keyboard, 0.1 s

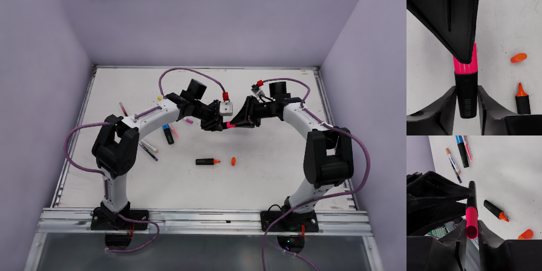R 118 804 492, -81 54 22, 55 83 0, 15. L 67 822 491, 82 57 -2, -7 6 -100, 26. Camera 954, 0 88 48, 100 0 0

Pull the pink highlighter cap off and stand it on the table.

R> d6 r4 x15 L> d5 r5 i1 e1 l1 x26
